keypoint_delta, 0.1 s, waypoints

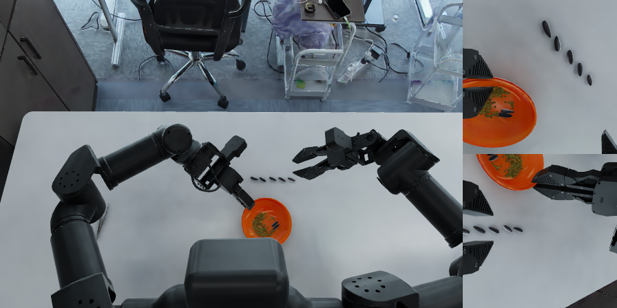R 204 1031 425, -67 74 2, 4 0 100, 34. L 55 1086 325, 46 85 -26, 61 -52 -60, 11. Camera 1150, 0 91 41, 100 0 0

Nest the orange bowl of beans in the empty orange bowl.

R498502492501500511499500489 L496496502497502503503498497
